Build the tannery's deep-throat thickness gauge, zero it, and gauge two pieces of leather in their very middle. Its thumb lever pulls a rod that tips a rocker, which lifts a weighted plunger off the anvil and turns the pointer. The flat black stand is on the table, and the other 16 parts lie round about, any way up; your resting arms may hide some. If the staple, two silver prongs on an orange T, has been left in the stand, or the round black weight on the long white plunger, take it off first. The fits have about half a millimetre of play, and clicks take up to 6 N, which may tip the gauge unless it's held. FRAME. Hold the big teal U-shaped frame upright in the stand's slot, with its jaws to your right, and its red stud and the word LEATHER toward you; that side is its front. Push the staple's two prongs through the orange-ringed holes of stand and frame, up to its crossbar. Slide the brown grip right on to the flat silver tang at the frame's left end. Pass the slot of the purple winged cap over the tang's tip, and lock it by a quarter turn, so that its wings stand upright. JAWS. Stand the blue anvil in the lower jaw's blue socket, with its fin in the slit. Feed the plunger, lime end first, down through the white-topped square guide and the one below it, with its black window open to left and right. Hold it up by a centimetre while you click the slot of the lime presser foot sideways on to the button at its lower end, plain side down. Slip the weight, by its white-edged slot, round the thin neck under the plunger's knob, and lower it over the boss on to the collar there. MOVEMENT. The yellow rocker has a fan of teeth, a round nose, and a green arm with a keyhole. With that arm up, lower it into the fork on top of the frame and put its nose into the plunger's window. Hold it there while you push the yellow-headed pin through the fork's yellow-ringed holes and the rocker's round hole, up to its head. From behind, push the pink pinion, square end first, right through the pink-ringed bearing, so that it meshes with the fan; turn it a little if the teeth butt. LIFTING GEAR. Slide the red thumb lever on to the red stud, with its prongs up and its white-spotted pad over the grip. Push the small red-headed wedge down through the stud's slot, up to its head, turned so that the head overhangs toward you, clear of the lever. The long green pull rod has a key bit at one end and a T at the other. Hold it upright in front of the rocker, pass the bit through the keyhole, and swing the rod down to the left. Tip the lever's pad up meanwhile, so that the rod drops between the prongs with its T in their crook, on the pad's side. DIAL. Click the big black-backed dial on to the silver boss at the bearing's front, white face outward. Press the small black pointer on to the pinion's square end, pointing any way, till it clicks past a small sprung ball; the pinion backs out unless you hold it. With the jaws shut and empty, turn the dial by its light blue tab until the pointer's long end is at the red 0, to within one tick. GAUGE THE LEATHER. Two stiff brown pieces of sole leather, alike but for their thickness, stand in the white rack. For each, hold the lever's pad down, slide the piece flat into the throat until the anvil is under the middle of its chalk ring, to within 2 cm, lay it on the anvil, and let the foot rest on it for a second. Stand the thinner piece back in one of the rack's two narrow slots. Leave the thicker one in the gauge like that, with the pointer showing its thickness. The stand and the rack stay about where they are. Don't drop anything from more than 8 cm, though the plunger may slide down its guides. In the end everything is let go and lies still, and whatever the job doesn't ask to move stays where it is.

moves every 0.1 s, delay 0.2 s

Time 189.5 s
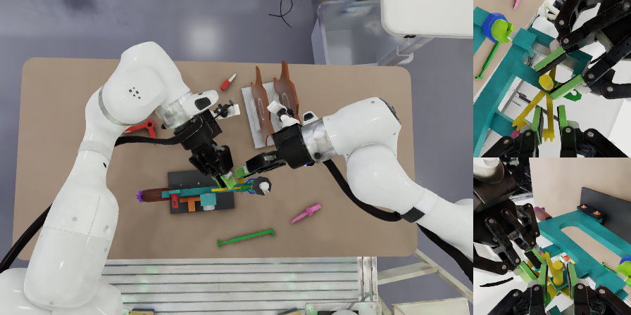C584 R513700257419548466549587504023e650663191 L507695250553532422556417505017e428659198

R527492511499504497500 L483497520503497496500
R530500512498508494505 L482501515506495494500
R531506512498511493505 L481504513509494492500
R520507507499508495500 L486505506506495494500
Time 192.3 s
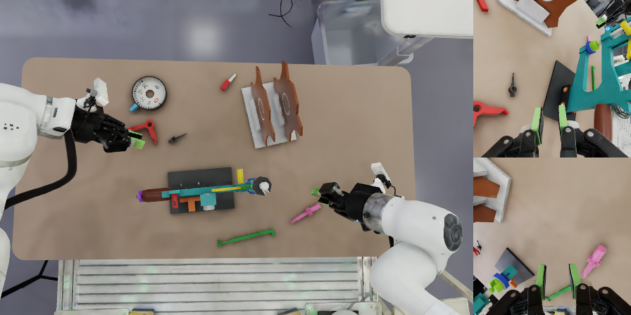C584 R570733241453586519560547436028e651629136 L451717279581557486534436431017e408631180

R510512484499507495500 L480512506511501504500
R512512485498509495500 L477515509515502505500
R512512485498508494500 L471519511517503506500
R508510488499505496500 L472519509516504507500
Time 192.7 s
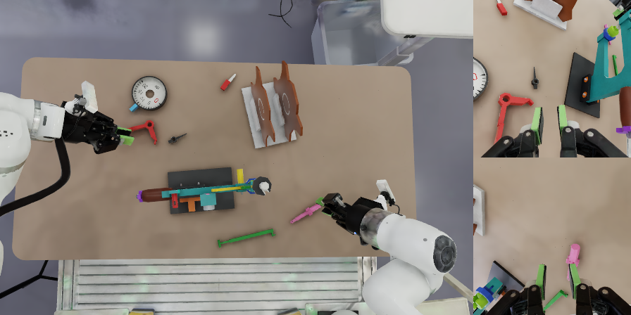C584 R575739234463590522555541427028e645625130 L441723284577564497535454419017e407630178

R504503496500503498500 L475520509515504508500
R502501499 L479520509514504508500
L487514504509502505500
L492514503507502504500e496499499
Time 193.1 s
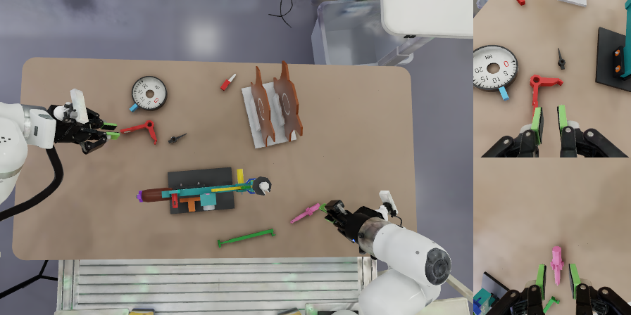C584 R577741231467591524552539424028e642623127 L430731287569572508533477408017e406629178

L494514503508503505500e497499500
L492517502507503505500
Re504502503 L497508500504501503500
Re505502502 L500506501503501502500
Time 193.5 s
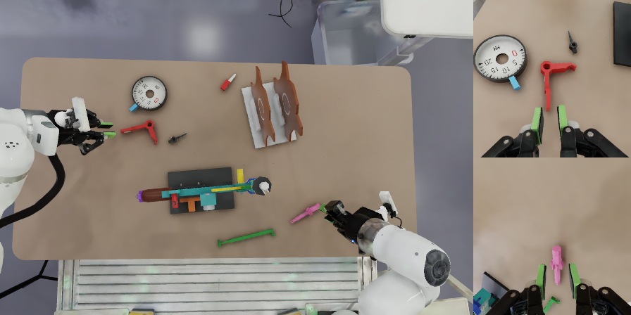C584 R577741231467591524552539424028e642623127 L427737288565575512530489405017e406629178

L500508500504501502500
L499510500504501502500
L500508500503501502500
L500506501502501502500
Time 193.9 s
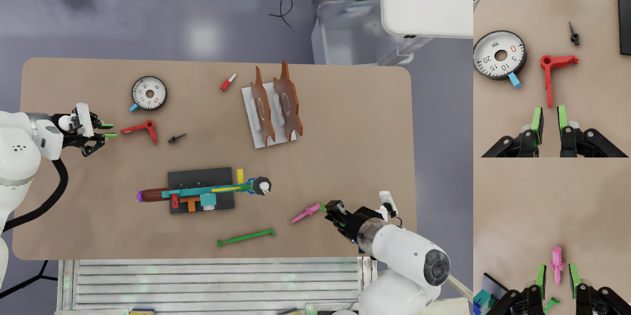C584 R577741231468591524552539424028e642623127 L427740289563577514529494404017e406629178

L500507501503501503500
L499508500503501503500
L500506500
hold
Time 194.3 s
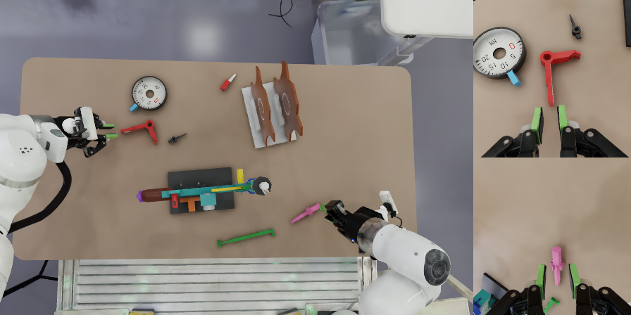C584 R577741231467591524552538424028e642623127 L427743289560578516527500404017e407630178

hold
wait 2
R497508503 L505507502
R495515504499500500500 L509513503
R495515505 L509512503
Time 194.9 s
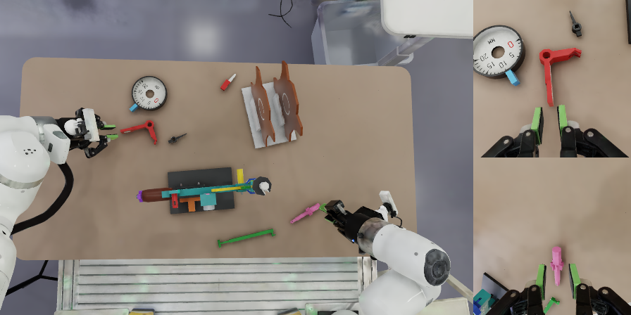C584 R577741231467591524552538424028e642623128 L427744289560578517527500404017e408630178

R496510505 L507509503
R498508503 L505505502
R498510502 L506507502
R497509503 L506507503
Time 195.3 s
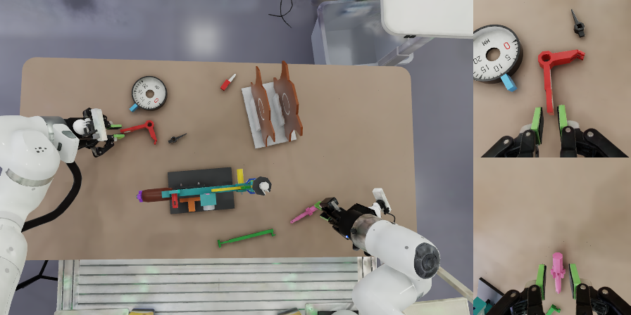C584 R575747232467592523553538424028e639621136 L430748290560578517527500404017e409632181

R498505502 L503503502
R499504502 L502503501
R499506502 L503505501
R498508503 L505507501
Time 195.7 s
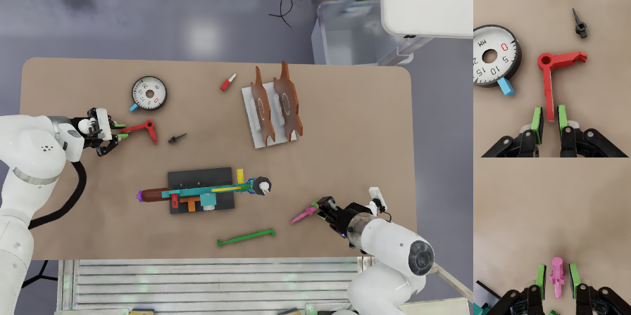C584 R574749233467592523553538424028e637621140 L432750290560578517527500404017e410633182

R499506503 L504505502
R500502502 L502501501
hold
R501500500500500499471 L499500500500501500482
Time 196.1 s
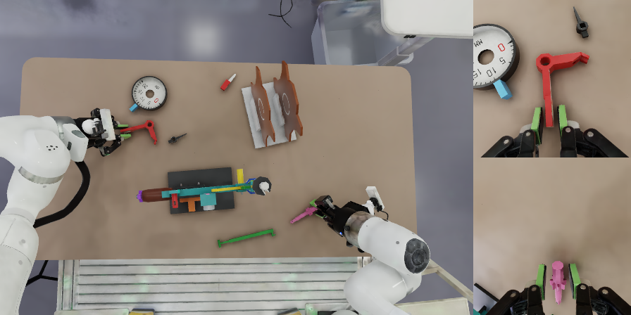C584 R573751234467592523553538424028e635621142 L433752291560578517527500404017e411634183

R500500500500500499471 L499500500500501500482
R501500500500500499475e503501500 L500500500500500500485
R501500501500500500484e504502501 L500500499500500501492
R500500500500500500486 L500500499500500501492
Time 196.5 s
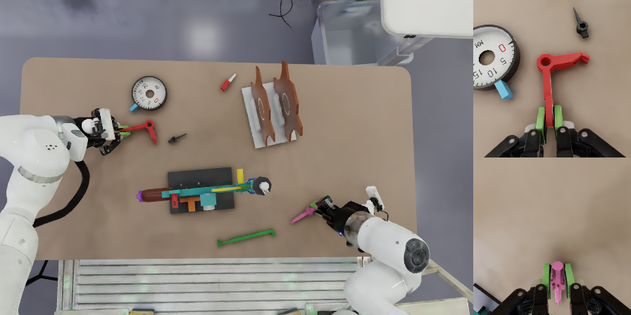C584 R574751234468592523553537424014e635620142 L433752291560578517526500404007e411634183

R500500500500500500486 L500500499500500500492
R499500500500500500486
hold
hold
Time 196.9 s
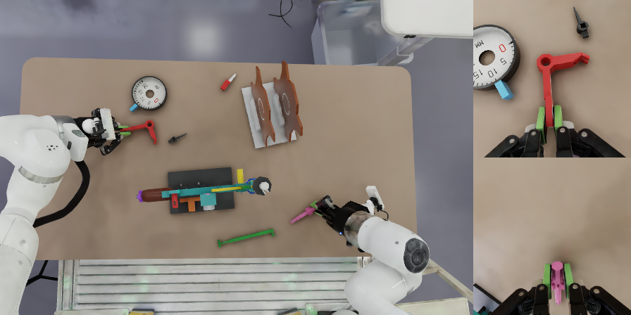C584 R574751234468592523553537424014e636621142 L433752291560579517527500404007e411634183

hold
hold
hold
hold
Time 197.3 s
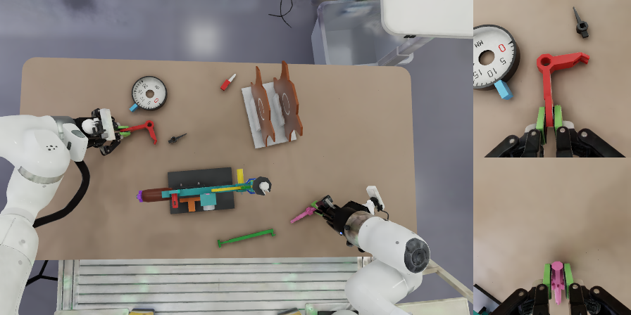C584 R574751234468592523553537424014e636621142 L433752291560578517527500404007e411634183

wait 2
R500491500
R500482500
R500469505499499500490
R499463510498497499490
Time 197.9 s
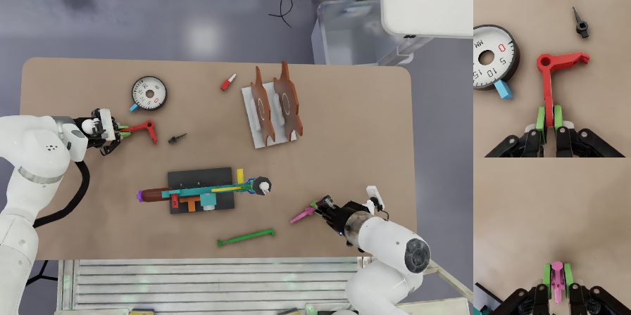C584 R573748234467592523553538424014e638622140 L433752291560578517527500404007e411634183

R496456519496495499490
R494453523495494500490e520512502
R492450525495493501490e518511511
R493451524495493501490
